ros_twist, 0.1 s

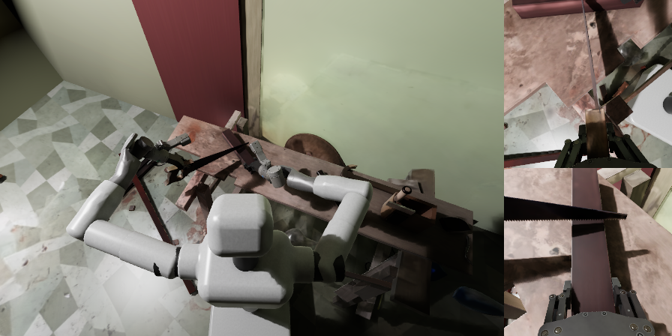R 549 14 39, 65 47 -59, 58 -81 0, 49. L 471 300 132, 28 -45 -85, -83 -55 1, 24. Camera -162 -29 1145, 52 3 -85, 4 -100 -1

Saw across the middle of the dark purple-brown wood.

right_twist: {linear: {x: 0.000, y: 0.000, z: 0.000}, angular: {x: 0.00, y: 0.00, z: 0.00}}
right_gripper: {position: 0.005}
left_twist: {linear: {x: 0.010, y: -0.013, z: -0.008}, angular: {x: 0.02, y: 0.02, z: -0.01}}
left_gripper: {position: 0.000}
